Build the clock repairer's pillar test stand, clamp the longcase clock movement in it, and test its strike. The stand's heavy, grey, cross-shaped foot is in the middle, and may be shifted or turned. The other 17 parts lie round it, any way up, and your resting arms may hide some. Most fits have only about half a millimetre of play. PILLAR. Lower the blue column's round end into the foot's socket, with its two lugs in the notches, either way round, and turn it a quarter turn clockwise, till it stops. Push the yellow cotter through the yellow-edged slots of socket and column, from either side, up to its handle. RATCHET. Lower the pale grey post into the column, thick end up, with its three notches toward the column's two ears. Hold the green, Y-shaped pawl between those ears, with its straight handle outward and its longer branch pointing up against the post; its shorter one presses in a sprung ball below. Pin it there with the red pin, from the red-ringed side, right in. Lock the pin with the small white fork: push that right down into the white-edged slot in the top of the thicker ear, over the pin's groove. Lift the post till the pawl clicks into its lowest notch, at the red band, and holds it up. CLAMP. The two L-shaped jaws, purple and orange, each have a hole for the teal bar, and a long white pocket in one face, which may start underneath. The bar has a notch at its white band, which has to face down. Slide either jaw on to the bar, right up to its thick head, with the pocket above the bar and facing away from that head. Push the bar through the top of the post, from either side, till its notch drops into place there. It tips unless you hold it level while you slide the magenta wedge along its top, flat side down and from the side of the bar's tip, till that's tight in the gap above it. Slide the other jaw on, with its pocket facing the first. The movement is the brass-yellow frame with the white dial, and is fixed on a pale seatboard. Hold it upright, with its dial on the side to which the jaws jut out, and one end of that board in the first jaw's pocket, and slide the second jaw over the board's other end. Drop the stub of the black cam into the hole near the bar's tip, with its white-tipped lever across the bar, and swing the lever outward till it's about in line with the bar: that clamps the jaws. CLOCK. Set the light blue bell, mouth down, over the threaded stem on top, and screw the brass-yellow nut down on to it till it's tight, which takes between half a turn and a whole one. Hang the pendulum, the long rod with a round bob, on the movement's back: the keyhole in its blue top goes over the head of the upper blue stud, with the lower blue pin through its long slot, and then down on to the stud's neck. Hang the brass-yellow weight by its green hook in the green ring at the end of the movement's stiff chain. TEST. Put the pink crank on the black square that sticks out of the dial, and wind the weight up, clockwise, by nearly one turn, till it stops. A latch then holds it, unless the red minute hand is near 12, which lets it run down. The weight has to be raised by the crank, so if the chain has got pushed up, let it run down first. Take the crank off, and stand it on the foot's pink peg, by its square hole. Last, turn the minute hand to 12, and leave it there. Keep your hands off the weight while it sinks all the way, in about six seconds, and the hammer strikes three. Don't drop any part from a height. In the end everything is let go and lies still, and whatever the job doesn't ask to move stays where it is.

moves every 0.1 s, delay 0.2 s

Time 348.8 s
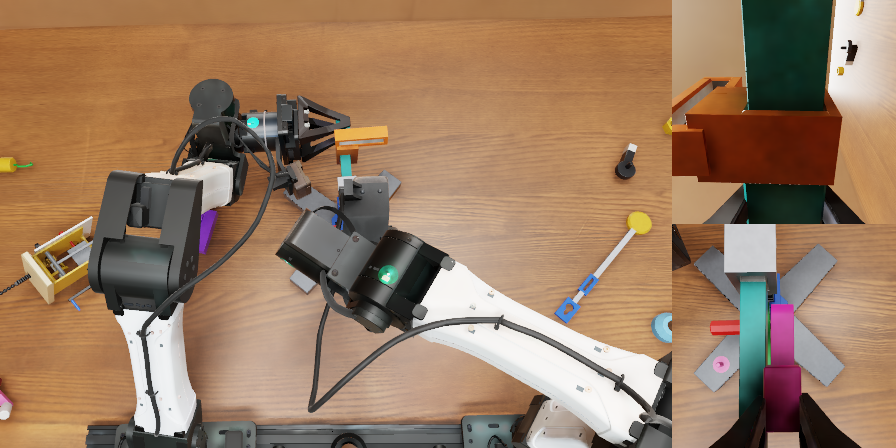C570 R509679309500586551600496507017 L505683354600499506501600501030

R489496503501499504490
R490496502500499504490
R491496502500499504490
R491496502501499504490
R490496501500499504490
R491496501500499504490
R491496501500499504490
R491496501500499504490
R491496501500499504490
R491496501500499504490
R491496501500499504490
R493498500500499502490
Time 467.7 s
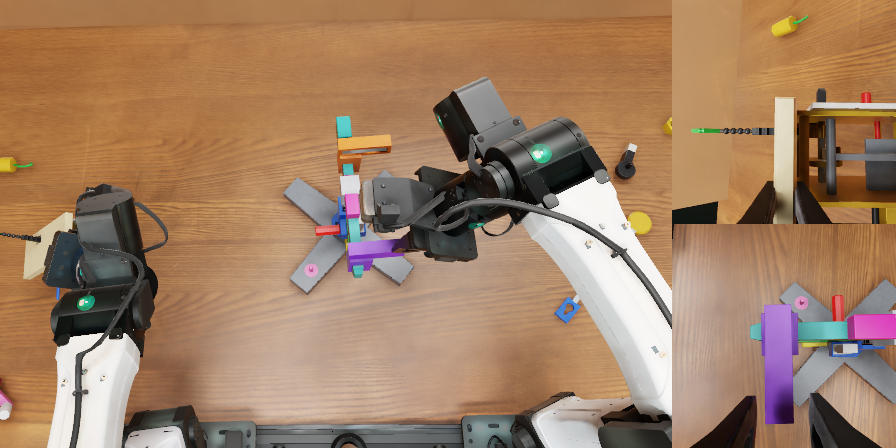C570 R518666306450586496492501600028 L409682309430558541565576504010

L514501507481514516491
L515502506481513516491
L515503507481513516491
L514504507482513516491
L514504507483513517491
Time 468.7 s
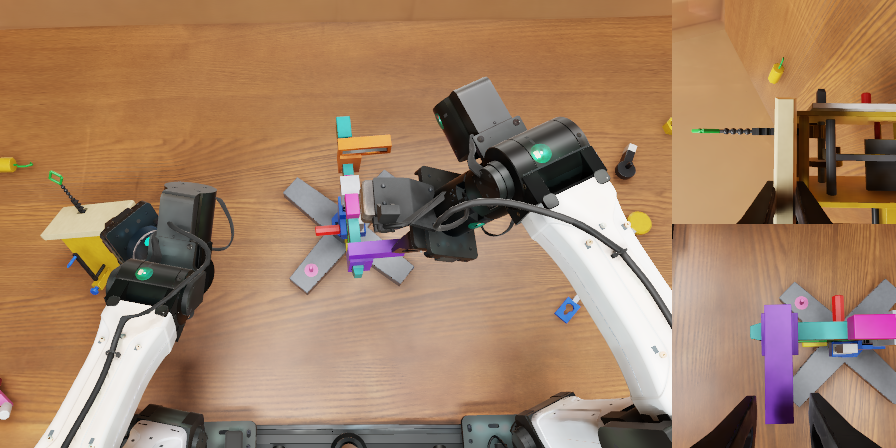C570 R518666306450586496492501600028 L424683317430552549527583451010

L513512506482514518491
L513514505482514518491
L513516505482514518491
L512519503480514518491
L511522501479514519491
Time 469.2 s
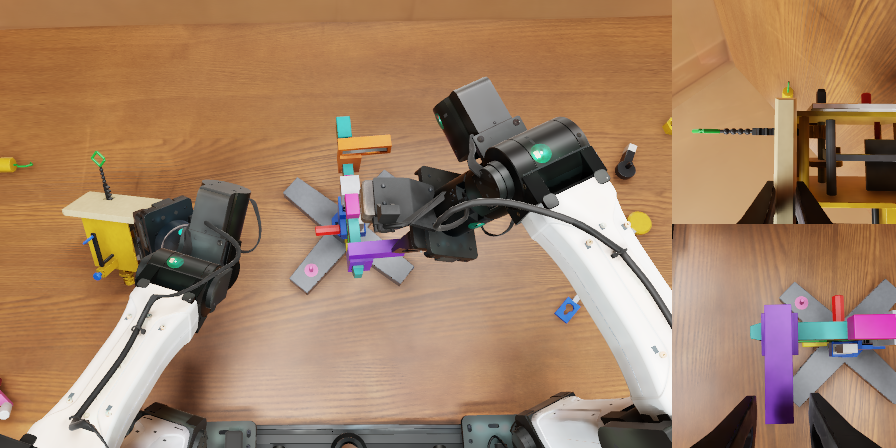C570 R518666306450586496492501600028 L432686322432550553502574433010

L510523501480515519491
L509525500480515519491
L508529496478515520491
L507533494477515521491
L506533494477515521491
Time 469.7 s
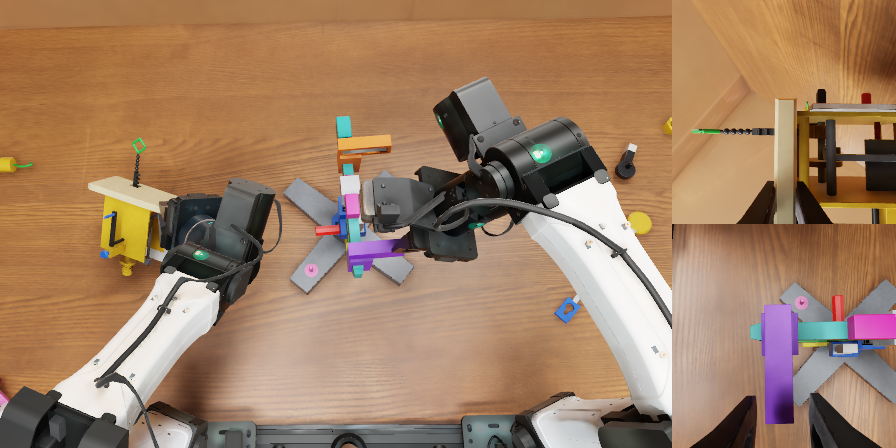C570 R518666306450586496492501600028 L438691326435549558476560423010

L503533493478514520491
L501531492480513518491
L500528491482511516491
L498526489486508513491
L497525488489505509491
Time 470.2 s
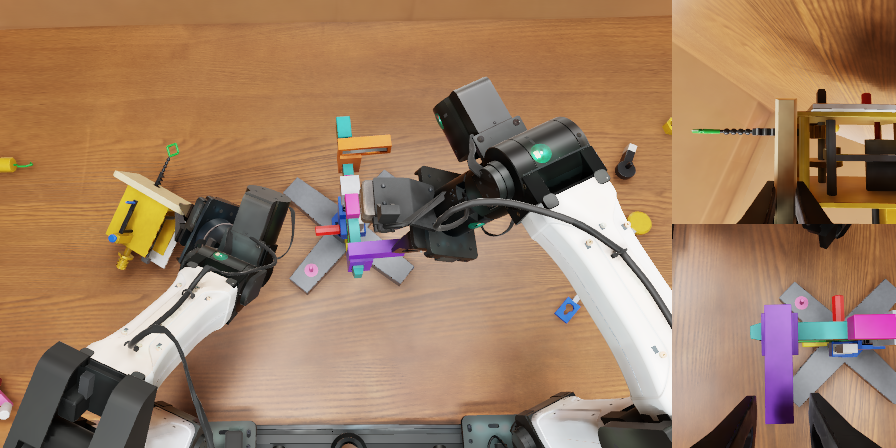C570 R518666306450586496492501600028 L442699329437549561453539421010

L496525487491502507491
L496524488492501506491
L496524488493501505491
L496523488494501505491
L496521487494501505491
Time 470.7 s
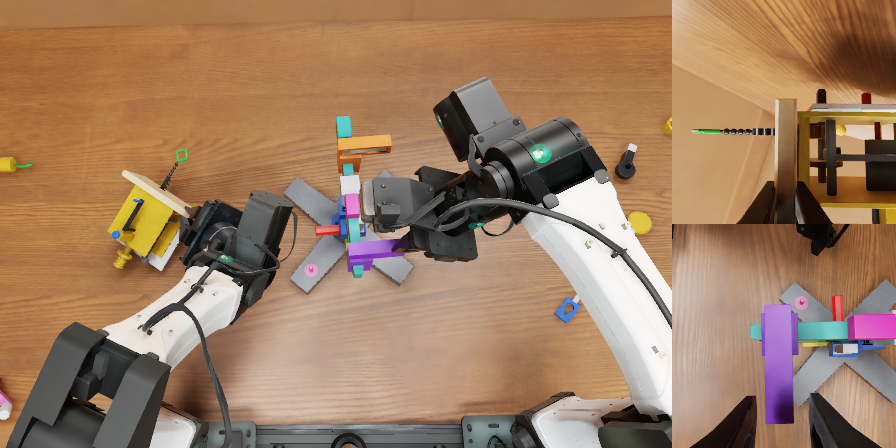C570 R518666306450586496492501600028 L443703329437549561448532421010

L496518487493501505491
L495515487494501505491
L496514487494501505491
L495514487494500505491
L495514487494500504491
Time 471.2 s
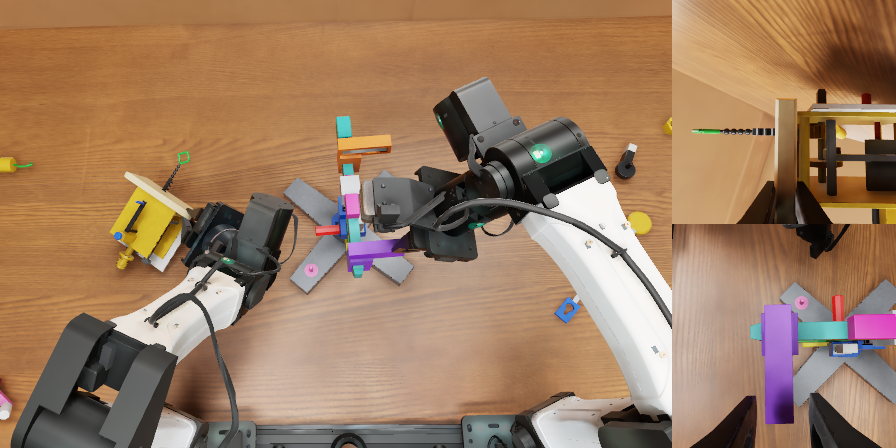C570 R518666306450586496492501600028 L443705329437549561447531421010

L495511489495500504491
L497506493497500503491
L498505495
L499504497
L499503498
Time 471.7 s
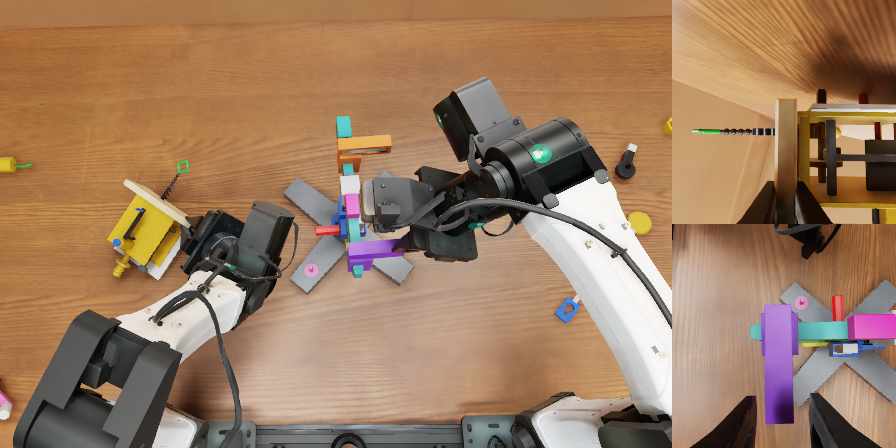C570 R518666306450586496492501600028 L442708326436549559446526420010

L500503499
L500502499
L500502500
L501502500
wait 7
L501503500
L501504500
L501506500
L502508501
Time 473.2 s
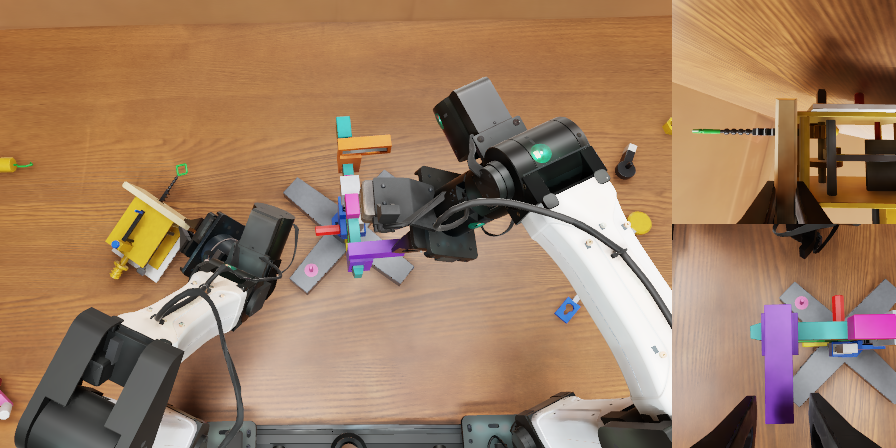C570 R518666306450586496492501600028 L441708326435548559446524420010

L502507501
L503505501
L504504501500501497491
L504504501500501496491
L504504502501501496491
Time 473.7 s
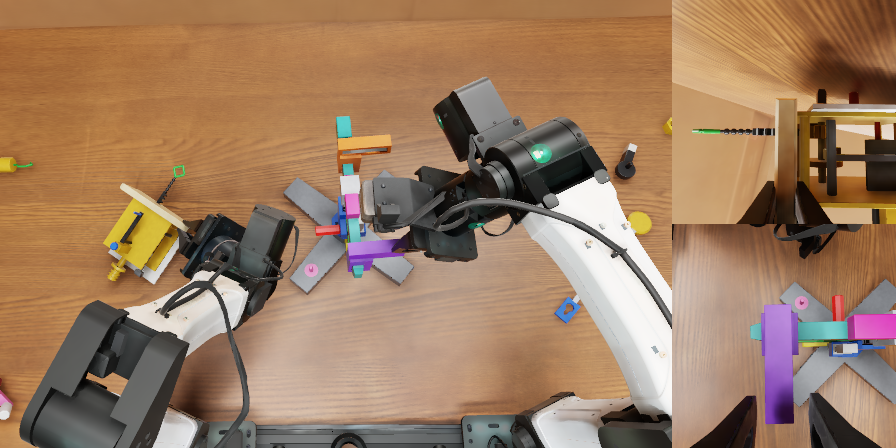C570 R518666306450586496492501600028 L441709325433547558446523419010

L504504502501501496491
L504504501500501497491
L504504501500501497491
L504504501500501497491
L504504501500501497491
L504504501500501497491
L503504501500501497491
L503504501500501497491
L503504501500501497491
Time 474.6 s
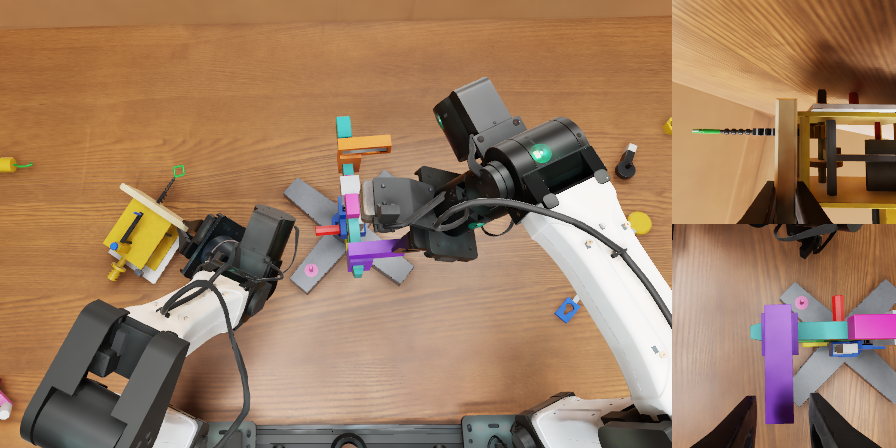C570 R518666306450586496492501600028 L441709326433546558446523419010

L503504500499501497491
R505491503504504501500 L502502500499501499522
R511482507508507502500 L500500500499500500522
R519473510513511503500 L497496499500499503515
R522465513517513503500 L489486499503496509500
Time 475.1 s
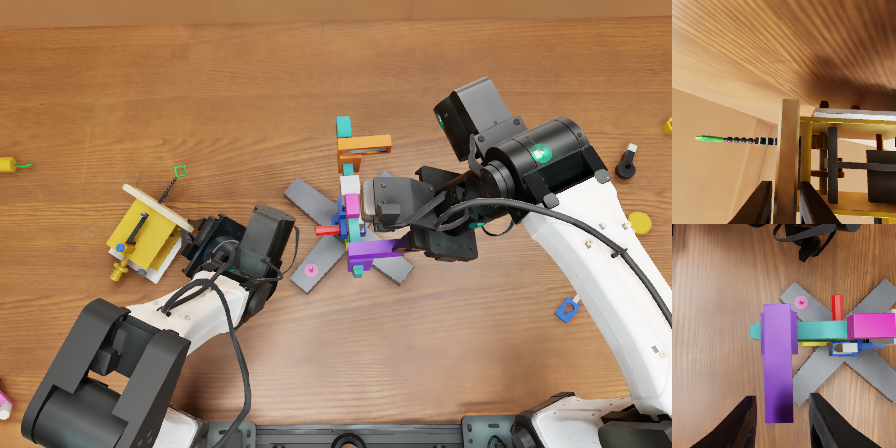C570 R519666306449586496494501600028 L443712326438551559446526420023

R522464515519514504500 L486483498503496511500
R522467517518514503500 L485482498503495512500
R521471516518514503500 L486480498503495513500
R520474515517514503500 L486479497503495513500
R517479511515514502500 L495472490504495512500
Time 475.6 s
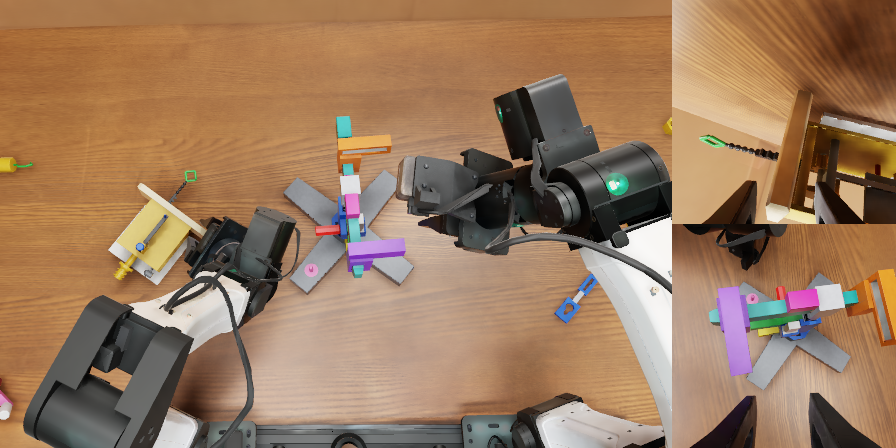C570 R526655312446582522511481598028 L445715326442556559445527421030

R516485509513513502500 L504465485505495512500
R511492506508510501500 L506457490511491506540
R509497503504507500500 L505451500518487499540
R505499502502504499500 L498452507521482493540
R504499502502503499500 L494455510521480490527
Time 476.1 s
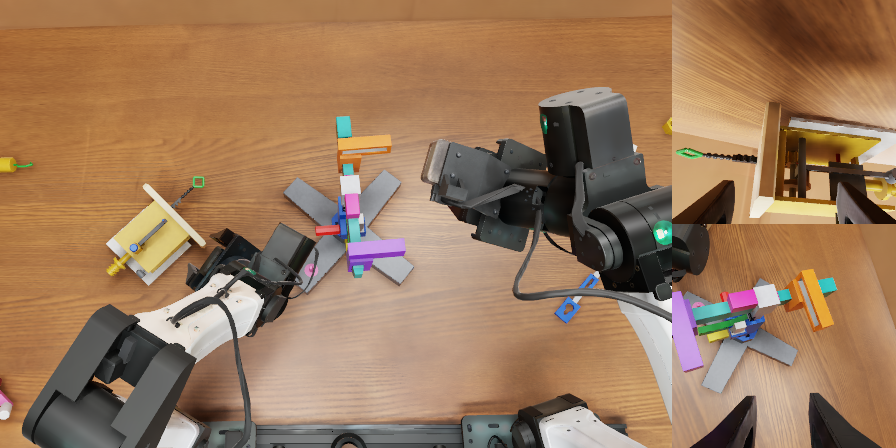C570 R531647316448574543525465590028 L448714317439560552445514418061

R504498501502502499500 L492460510520479488515
R503498501502502500500 L491464510519479487500
R502498501 L488466509518478487500
R502498500 L487467509517478487500
L487467509517478488500
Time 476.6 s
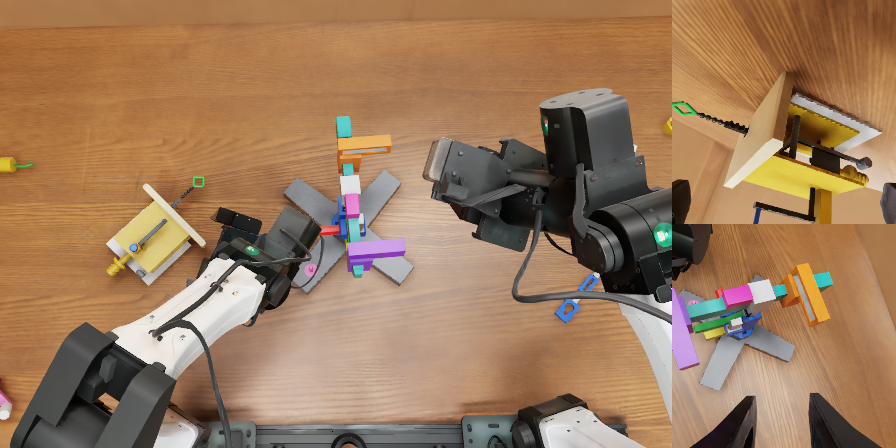C570 R532647316449574544527465590028 L449707315440567544469531410096

L487468509516479488500
L486469508516479489500
L485469508515478490500
L484470508514478490500
L484470508515478491500
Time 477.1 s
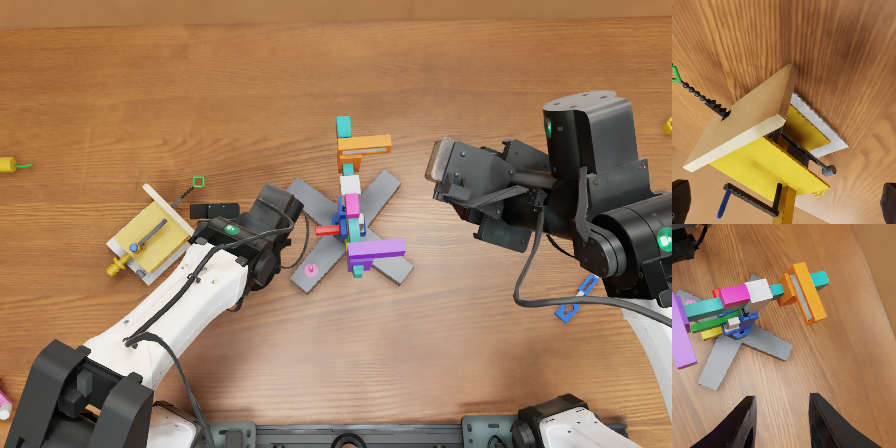C570 R532647316449573545528464589028 L448704314447578533503541409096

L483471507514478491500
L482471507514478492500
L482472508513477492500
L481473507513477493500
L481473507513477493500
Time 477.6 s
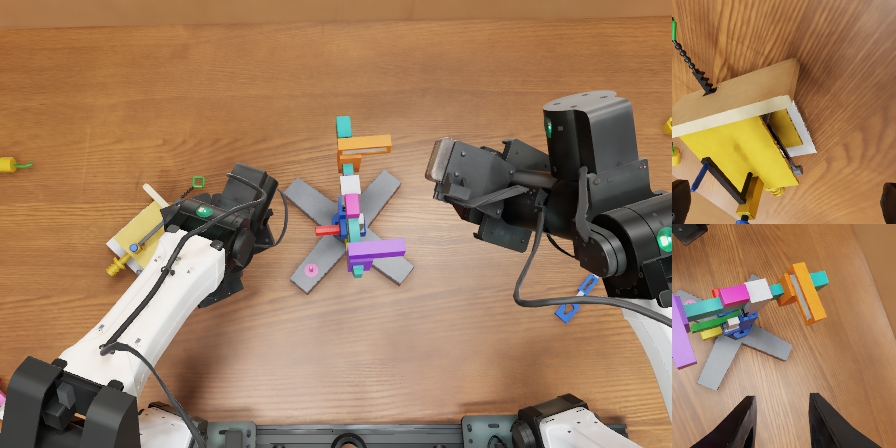C570 R532647316449573545528464589028 L446701313456586524537542417096

L480474506512477493500
L480474506512477494500
L480475506512477494500
L479475505511477495500
L478475505511477495500
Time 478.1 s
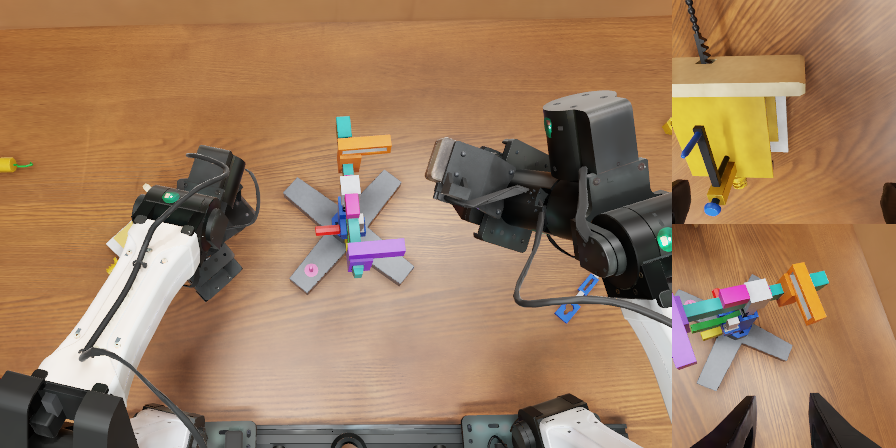C570 R532647316449573545528464589028 L444700313467593516568535435096

L478476505510477495500
L478477504510477496500
L478478504509477496500
L477478504509477496500
L476478504508476496500
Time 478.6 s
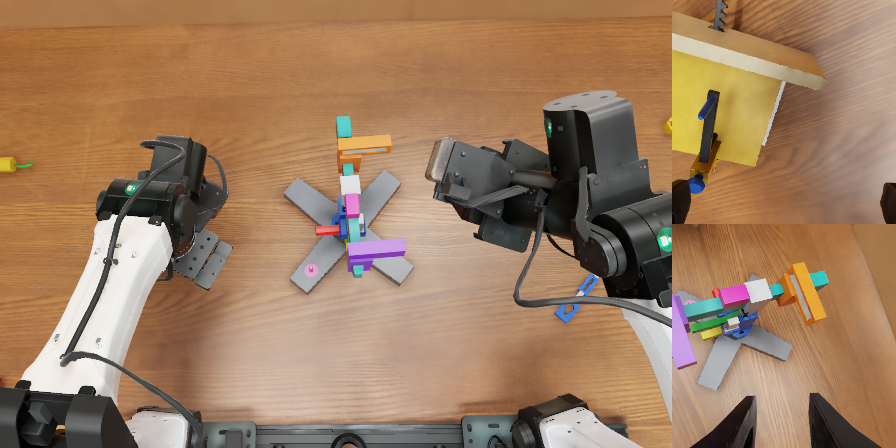C570 R532647316449573545528464589028 L441698312478597512587525458096

L476479503508477497500
L477481503507477497500
L477482502506477497500
L479482503506484501500
L481483503505491505500
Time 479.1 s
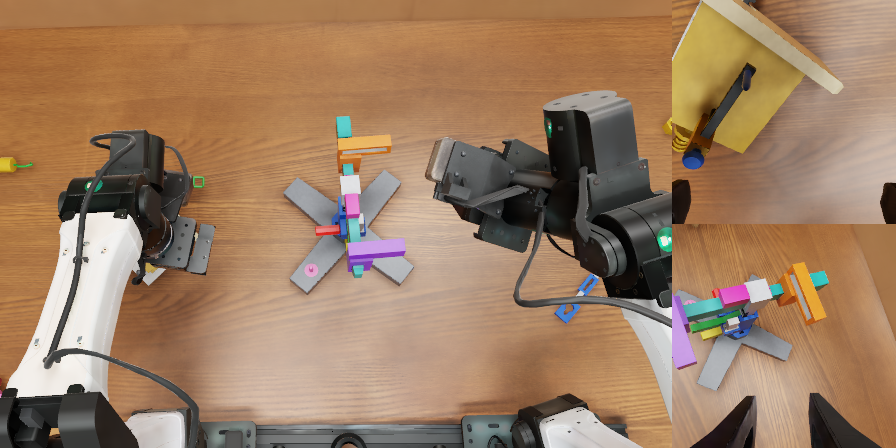C570 R532647316449573545528464589028 L438697311492599510599508491096

L482484502504496508500
L480484502504497510500
L479484503504498510500
L478484502504499511500
L480487502503499511500
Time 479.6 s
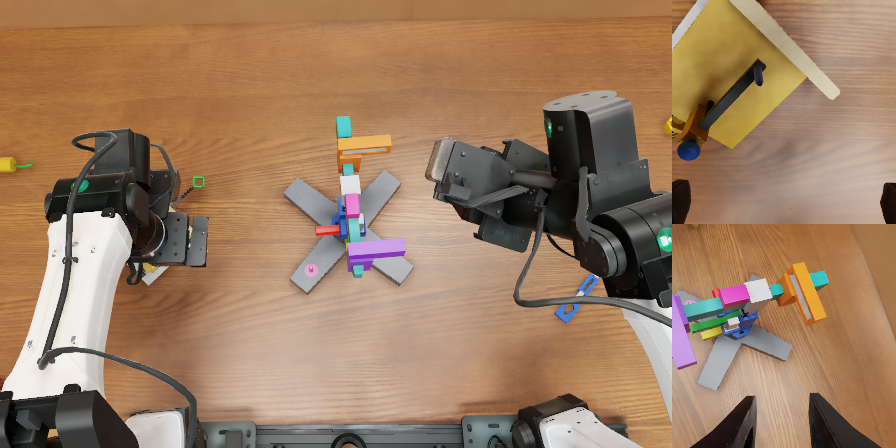C570 R532647316449573545528464589028 L438696311498599510600502502096

L484491500502500510500
L487496499500500508500
L490498499500501506500
L494499500500501504500
L497499500
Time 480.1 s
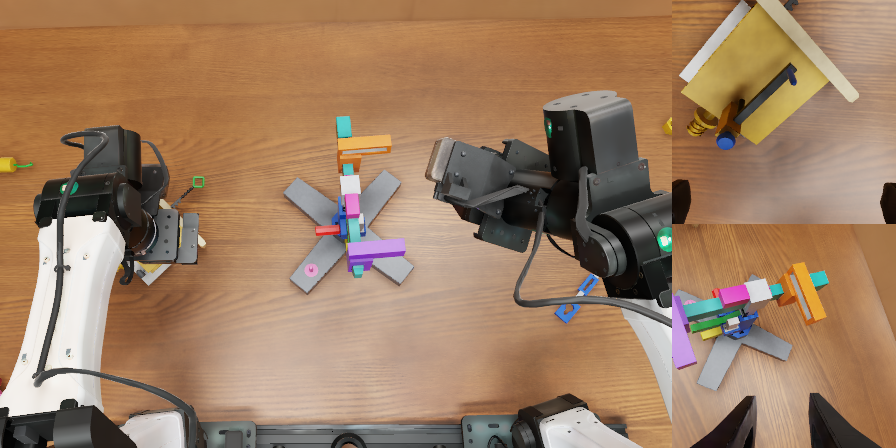C570 R532647316449573545528464589028 L435693312492599513600508504096

hold
hold
hold
hold
L499500500500493495500
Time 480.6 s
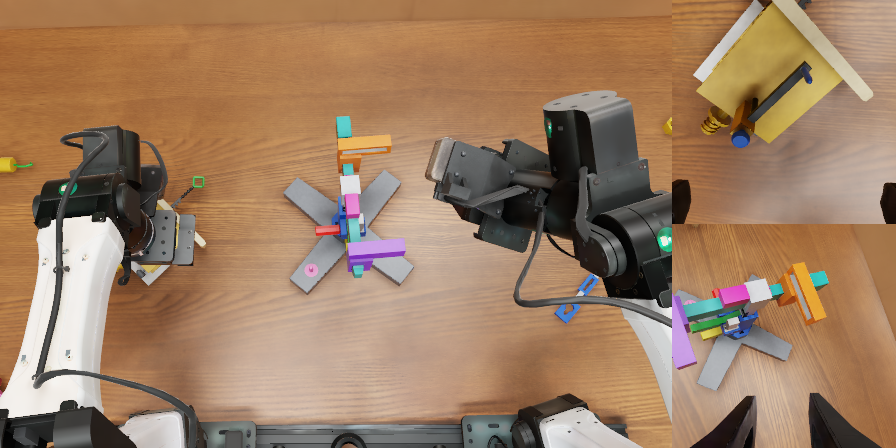C570 R532647316449573545528464589028 L433692311489598513599511503096

L496500499501486491500
L495501498501480488500
L498503498501478485500
L500503499501477484500
L500503499501476483500
L501504499500476482500
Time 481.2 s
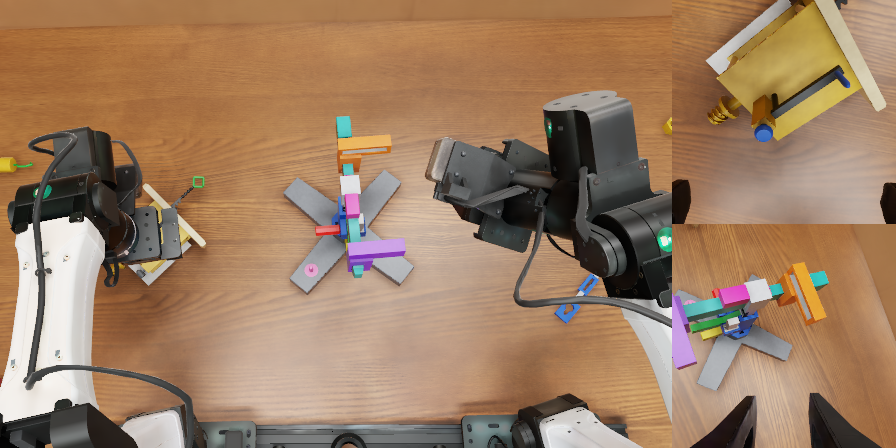C570 R532647316449573545528464589028 L429692311494599514598503521096

L501505500500475482500
L502506500500476482500
L502507501499476482500
L502507501498476481500
L501508501498475481500
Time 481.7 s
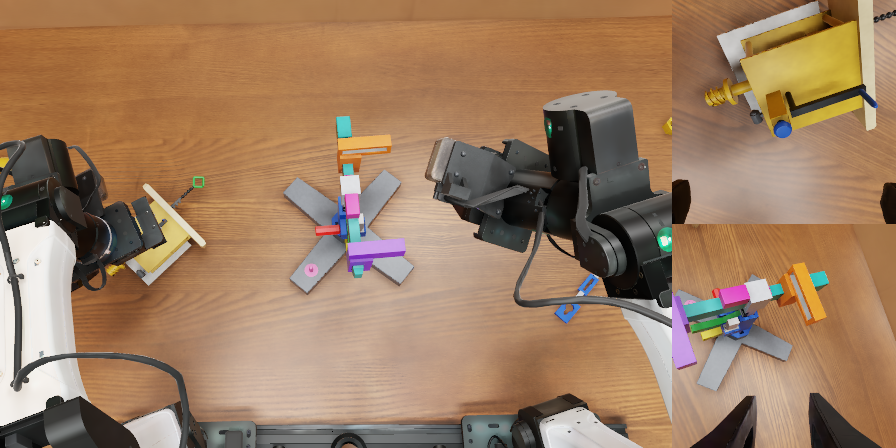C570 R532647316449573545528464589028 L426691309506598517586486548096

L501507501499475481500
L501507502499476481500
L502508502498476480500
L502510502498476480500
L502510502498476480500
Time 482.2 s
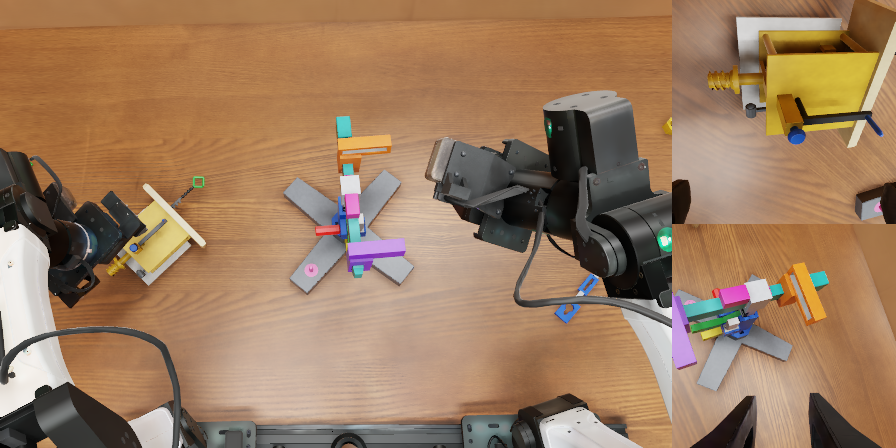C570 R532647316449573545528464589028 L423692309517596522565472571096

L502510502498476479500
L503513500497476478500
L504514500497477478500
L505514499497477477500
L505514499496477477500
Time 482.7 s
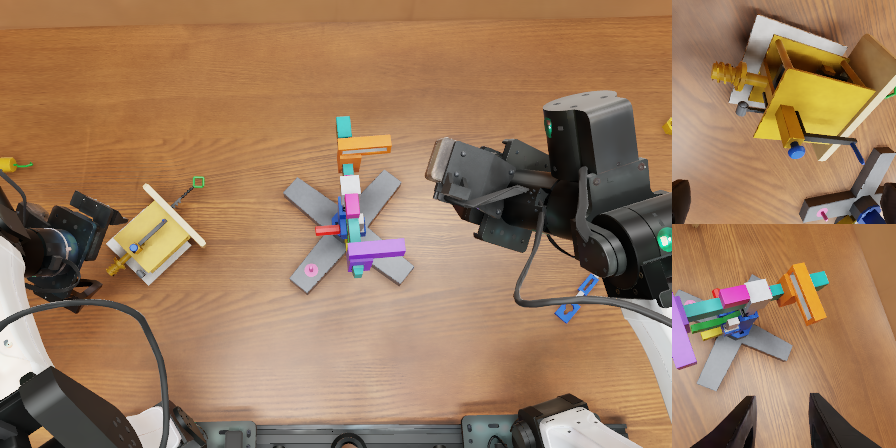C570 R532647316449573545528464589028 L420692310527592530535462585096

L505514500496477476500
L505515500497477476500
L506515500497477476500
L507514500496478475500
L507513500496478474500
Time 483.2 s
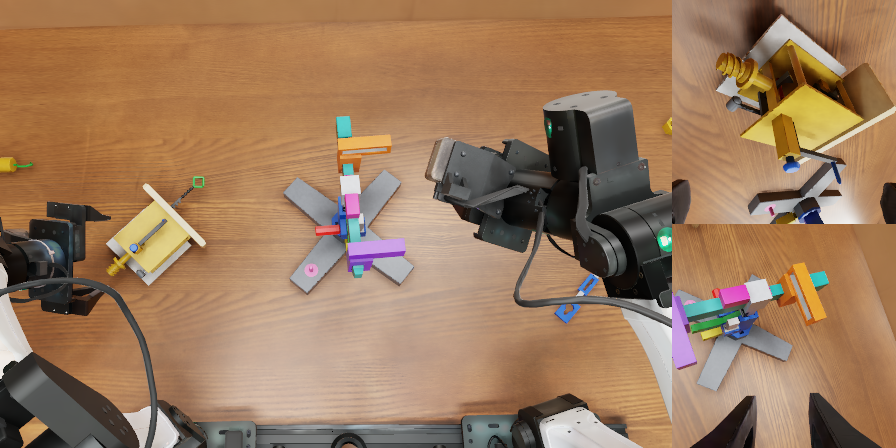C570 R532647316449573545528464589028 L418694310535585539502458591096

L506514500497478474500
L506513501497478474500
L507513501497478473500
L508513501497479473500
L508513501497479472500
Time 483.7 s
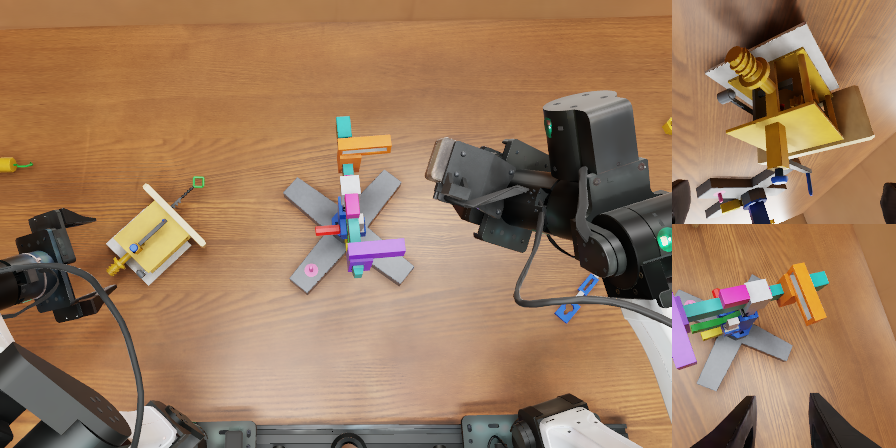C570 R532647316449573545528464589028 L416697310541577549469461587096

L508513501497479472500
L508512501497479471500
L509512501497479470500
L509513501498480470500
L510513501498480469500
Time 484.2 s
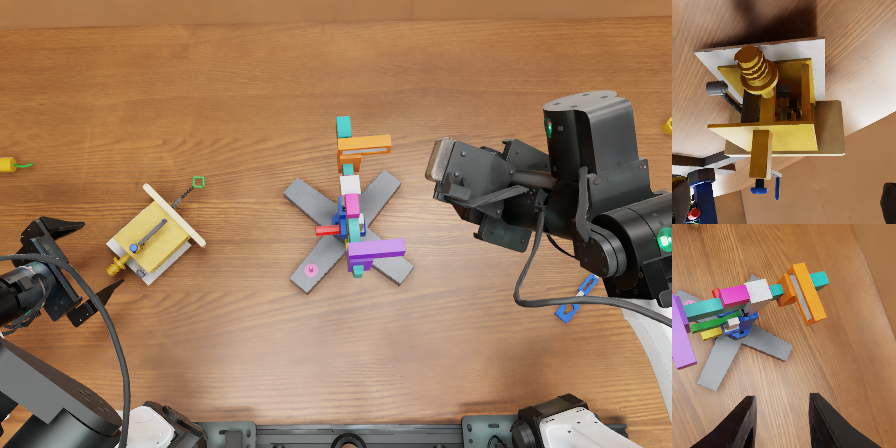C570 R532647316449573545528464589028 L414699311544567560441472575096

L511513501498481468500
L514512503498486473500
L516511503498490478500
L517510504498494482500
L517510503497496484500
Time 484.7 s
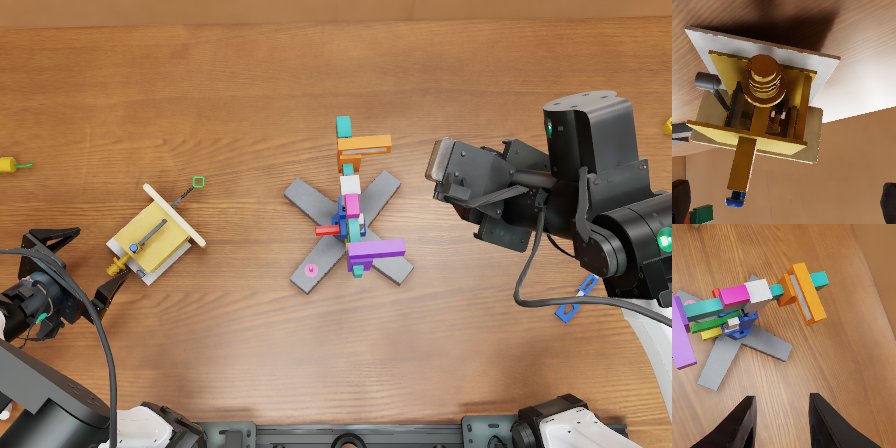C570 R532647316449573545528464589028 L414703313544557570421486560096

L518510504498497485500
L520511504498498486500
L519511502497499486500
L518509499497500487500
L516509498498500489500
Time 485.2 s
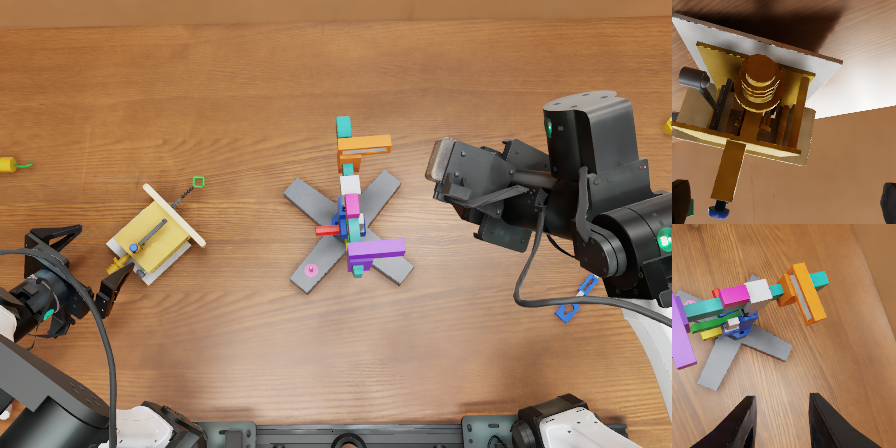C570 R532647316449573545528464589028 L414704315542554573417490556096

L515508498498500490500
L515508498498500490500
L515507498498501491500
L512506499499501492500
L507503500500500495500
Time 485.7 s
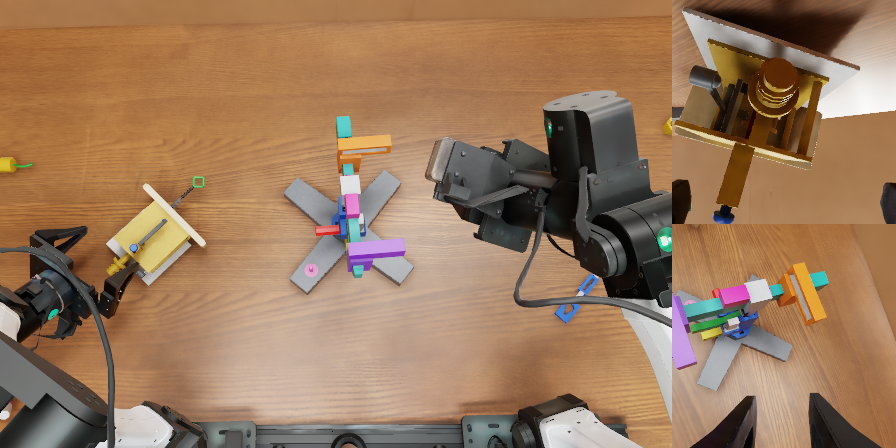C570 R532647316449573545528464589028 L416705315545553572416496555096

L504501500
hold
hold
hold
hold
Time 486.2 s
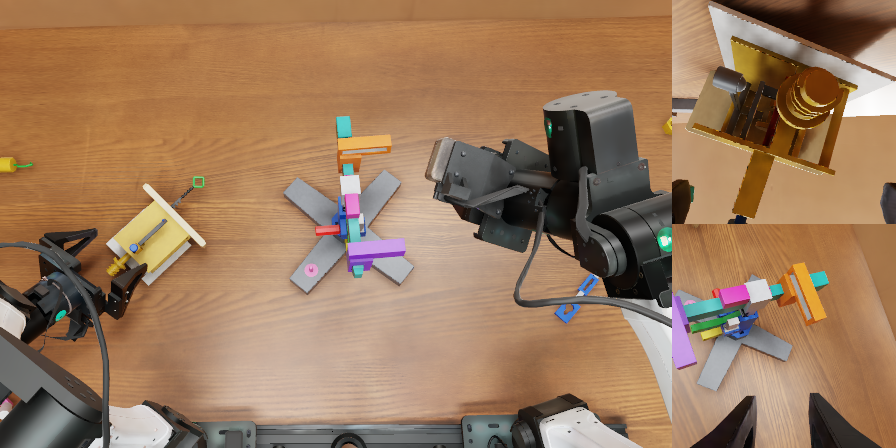C570 R532647316449573545528464589028 L419706315548550572416501555096

L503498498500502506500
L506495497500504511500
L507492495501506518500
L505490493502507524500
L505492491501508526500
L504494490500508527500
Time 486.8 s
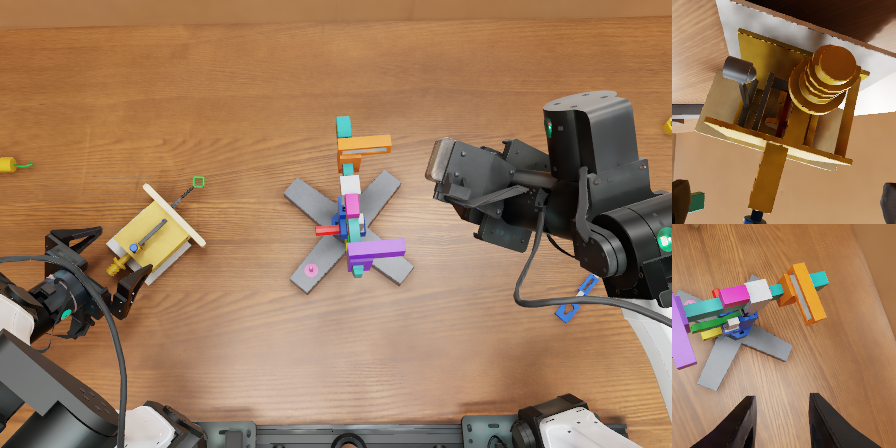C570 R532647316449573545528464589028 L421704314546553571419493558096

L502500495500506521500
L500504499500504515500
L499508501499502510500
L499506503499501509500
L499505503499500508500
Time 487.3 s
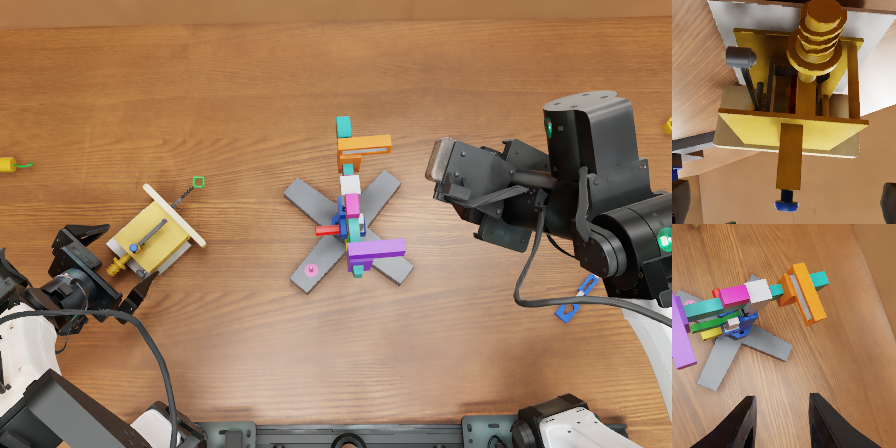C570 R532647316449573545528464589028 L424703313539561568427475564096

L498503502499499506500
L496501500499499505500
L495499499499499504500
L495499499500499504500
L496499499500499504500
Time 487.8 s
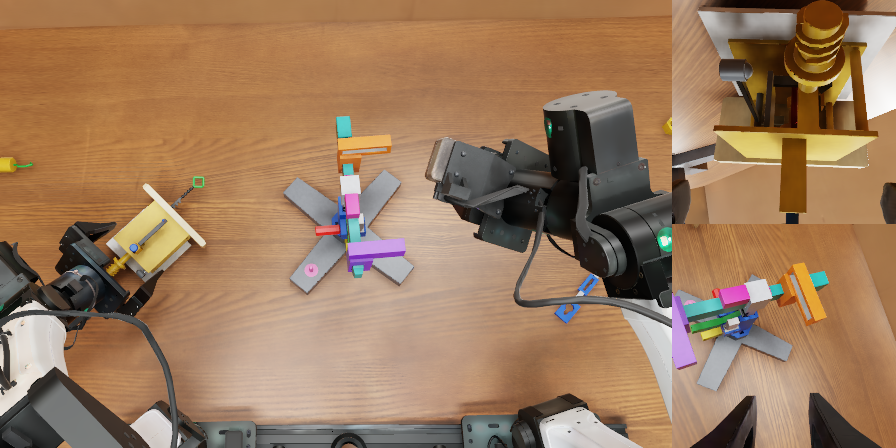C570 R532647316449573545528464589028 L425705314538563568430472566096

L496498499500499504500
L496498499500499503500
L497499500
hold
hold
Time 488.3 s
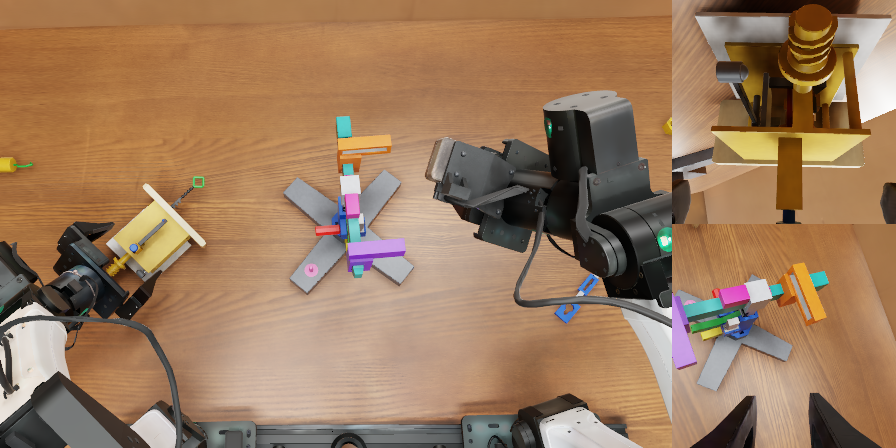C570 R532647316449573545528464589028 L425705314536564568430471565096

hold
hold
L503504507
L505509511
L509512510
L510516506496499496500
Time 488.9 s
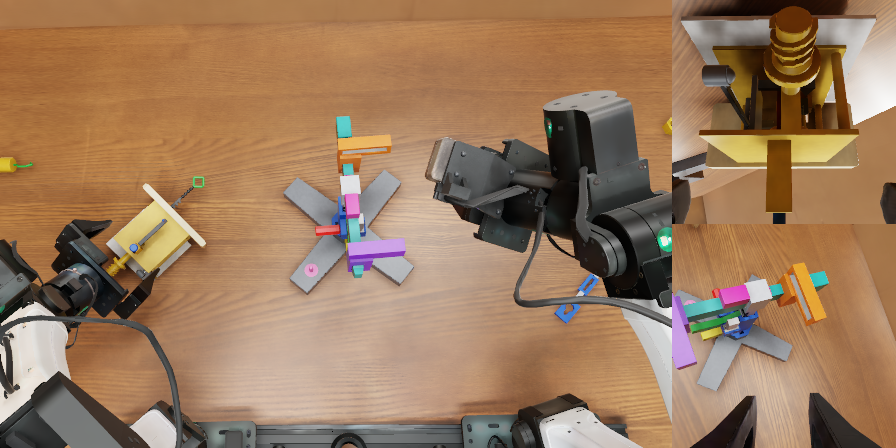C570 R532647316449573545528464589028 L424704316534564569431466565096

L509517505496499496500
L507516505496499496500
L507515504496499496500
L506513502496499496500
L506513502496499496500
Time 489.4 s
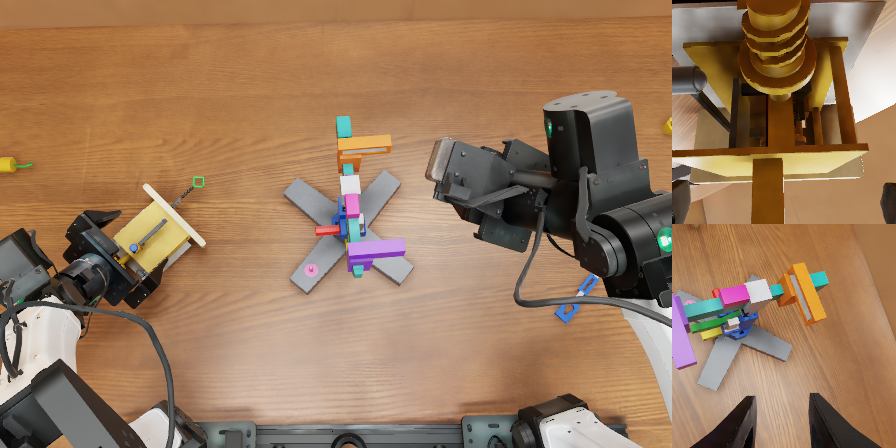C570 R532647316449573545528464589028 L426707320534563570432465564096

L506513502497500497500
L507514503497500497500
L507512501497500497500
L506511499496500497500
L505509498496499497500
